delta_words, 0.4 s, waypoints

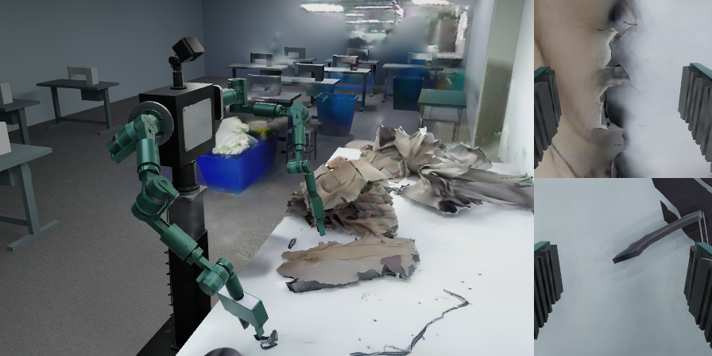R -45 962 1240, 25 93 28, 76 -1 -65, 56. L 239 931 1871, 22 96 -19, -6 21 98, 56. Camera 1015, 0 34 94, 100 0 0

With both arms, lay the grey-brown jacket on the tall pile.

R left 3 up 10 near 2 tipaway 0 L right 0 close 1
